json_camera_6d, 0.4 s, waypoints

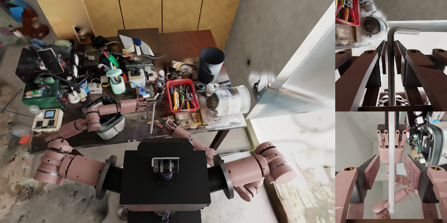R -59 48 1042, -85 -51 12, -23 57 79, 39. L -80 -51 1109, 90 -16 40, 24 -57 -78, 10. Camera 1294, 2 -51 -86
{"right": {"position": [-0.059, 0.048, 1.042], "rotation": [0.474, -0.640, 0.604, -0.234, 0.570, 0.787], "gripper": 0.039}, "left": {"position": [-0.080, -0.051, 1.109], "rotation": [-0.354, -0.804, 0.478, 0.243, -0.573, -0.783], "gripper": 0.010}}

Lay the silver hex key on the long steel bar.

{"right": {"position": [-0.077, 0.035, 1.043], "rotation": [0.478, -0.640, 0.602, -0.236, 0.566, 0.790], "gripper": 0.000}, "left": {"position": [-0.080, -0.052, 1.109], "rotation": [-0.354, -0.806, 0.474, 0.244, -0.569, -0.785], "gripper": 0.000}}
